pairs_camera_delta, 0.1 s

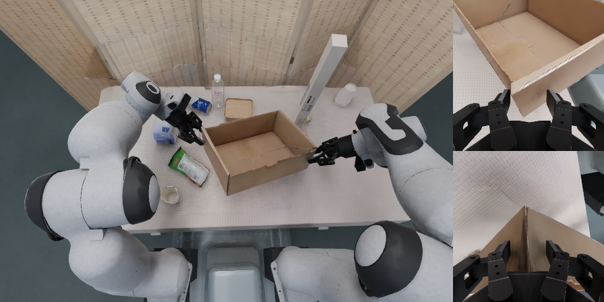R 326 18 894, -68 26 69, -45 59 -67, 48. L -93 -54 924, 71 57 41, -19 72 -67, 48. Camera 1062, -1 -40 -92

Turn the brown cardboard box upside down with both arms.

R: position x=-24 y=-13 z=-30 rotation rx=-12.4 ry=-7.3 rz=+5.4 grip=-1 | L: position x=+15 y=-17 z=-22 rotation rx=-15.8 ry=+2.7 rz=-0.6 grip=-1
